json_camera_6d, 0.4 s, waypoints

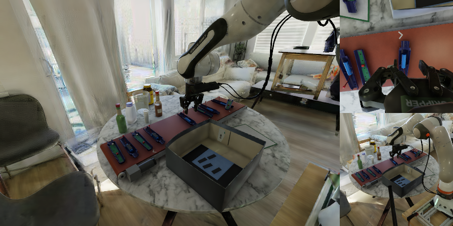R 115 -10 847, 0 88 48, -87 23 -43, 59. Camera 510, -3 -89 -46
{"arm": {"position": [0.115, -0.010, 0.847], "rotation": [0.488, 0.421, -0.765, -0.873, 0.231, -0.429], "gripper": 0.059}}

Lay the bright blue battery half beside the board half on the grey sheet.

{"arm": {"position": [0.104, -0.008, 0.856], "rotation": [0.455, 0.405, -0.793, -0.890, 0.232, -0.392], "gripper": 0.059}}
